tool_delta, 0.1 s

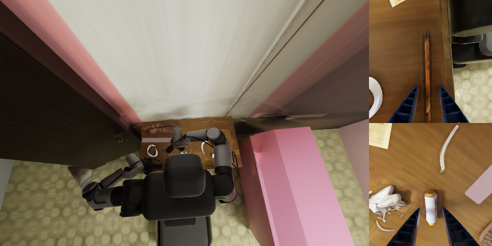R -46 1295 246, 0 100 0, -63 0 78, 37. L -254 1302 72, 26 97 -1, -2 -1 -100, 32. Camera 1324, 0 95 32, 100 0 0

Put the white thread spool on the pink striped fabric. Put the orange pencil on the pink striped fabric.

R500499505500500500499 L499499505500500501499
